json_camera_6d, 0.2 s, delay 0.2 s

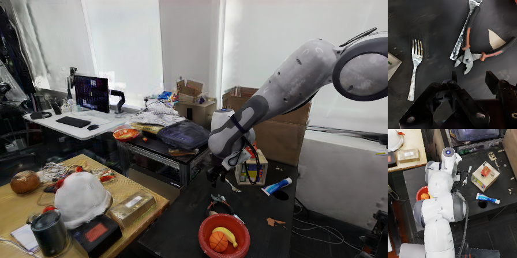R 112 243 851, 2 92 39, -78 25 -57, 52. Camera 653, 0 -92 -38
{"arm": {"position": [0.112, 0.243, 0.851], "rotation": [0.625, 0.294, -0.723, -0.781, 0.255, -0.571], "gripper": 0.052}}

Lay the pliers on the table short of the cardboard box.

{"arm": {"position": [0.104, 0.254, 0.862], "rotation": [0.622, 0.301, -0.723, -0.783, 0.244, -0.572], "gripper": 0.052}}
